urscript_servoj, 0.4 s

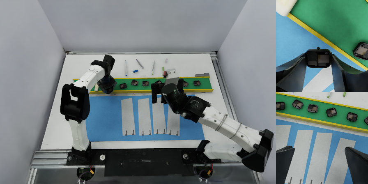R joints 51 67 62 -32 33 25, 267 -100 248, 86 18 -49, 19 -98 -3, 89. L joints -16 115 92 -58 -13 -53, 390 208 84, 23 17 -96, 62 -79 0, 44. Camera -162 26 962, 52 0 -86, -1 -100 -1
servoj([0.8877, 1.1660, 1.0795, -0.5573, 0.5829, 0.4289]) # right
rq_move(1) # right
servoj([-0.2798, 1.9990, 1.6069, -1.0075, -0.2194, -0.9223]) # left
rq_move(129) # left

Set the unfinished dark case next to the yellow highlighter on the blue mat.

servoj([-0.3273, 1.9286, 1.4984, -1.0945, -0.3192, -1.3825]) # left
rq_move(148) # left
